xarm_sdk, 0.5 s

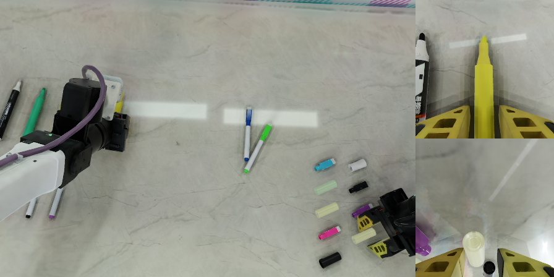R 248 -286 19, -21 38 -90, -90 -43 3, 26. L 455 203 13, 58 -7 -81, -13 -99 -1, 23. Camera 149 3 755, 35 1 -94, 4 -100 0
right.set_servo_cartesian([248.4, -285.6, 19.2, 177.8, 25.7, -65.8])
right.set_gripper_position(235)
left.set_servo_cartesian([455.2, 202.8, 13.2, -179.4, -35.5, -8.1])
left.set_gripper_position(210)

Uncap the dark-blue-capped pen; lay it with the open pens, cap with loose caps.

right.set_servo_cartesian([270.2, -246.8, 91.7, 184.5, 29.8, -56.7])
right.set_gripper_position(237)
left.set_servo_cartesian([453.1, 151.8, 87.6, -179.3, -36.2, -7.6])
left.set_gripper_position(201)
